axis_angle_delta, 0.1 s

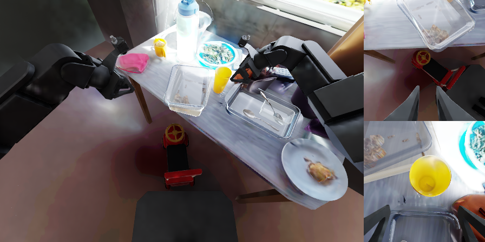R 691 -211 154, 34 47 -82, 83 -56 2, 91. L 530 181 237, 40 -41 -82, -71 -71 0, 22. Base. Camera 217 23 572, 50 -1 -86, -1 -100 1

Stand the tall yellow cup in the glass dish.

right position: 1.5 1.5 -0.1; rotation: 0.63 0.77 -0.08 1.4; gripper: 9.6
left position: 0.0 0.0 0.0; gripper: 2.2
base: 0.0 0.0 0.1
